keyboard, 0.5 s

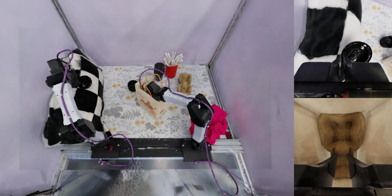R 12 880 490, -36 85 38, 71 -1 71, 29. L -450 645 503, -23 71 67, 95 0 32, 7. Camera 957, -2 86 51, 100 2 0

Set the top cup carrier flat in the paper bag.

R> x29 L> x7
